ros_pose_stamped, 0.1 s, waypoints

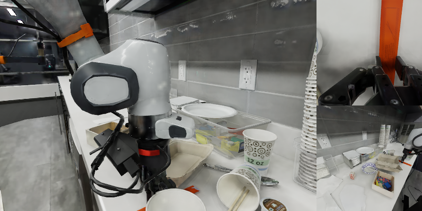R 365 -206 12, 1 -1 -100, 19 98 -1, 27. Camera 130 -491 330, 64 73 -23, 75 -67 -2
pose: {position: {x: 0.3646, y: -0.2064, z: 0.0125}, orientation: {x: 0.095, y: 0.995, z: -0.004, w: 0.003}}
gripper: {position: 0.0268}

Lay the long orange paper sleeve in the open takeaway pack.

pose: {position: {x: 0.3419, y: -0.2015, z: 0.0190}, orientation: {x: 0.101, y: 0.995, z: 0.000, w: 0.001}}
gripper: {position: 0.0000}
